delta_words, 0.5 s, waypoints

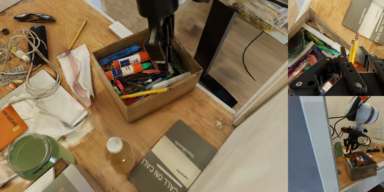R 46 387 278, 17 93 -34, -30 -27 -91, 28. Camera 572, 0 89 45, 100 0 0

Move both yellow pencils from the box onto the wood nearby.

R left 3 up 1 near 13 tipnear 1 cw 1 tipright 1
